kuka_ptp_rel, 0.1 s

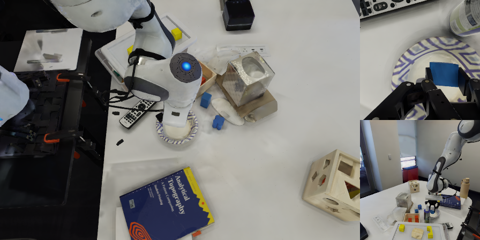R joints -15 46 9 -123 7 162 43, 493 -18 63, -10 18 -98, 86 51 0, 37. Camera 493 -391 783, 3 44 -90, 100 -8 -1

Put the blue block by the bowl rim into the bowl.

PTP_REL {A1 0.00, A2 -0.06, A3 -0.01, A4 -0.02, A5 0.03, A6 -0.03, A7 -0.01}
GRIP(0.0)
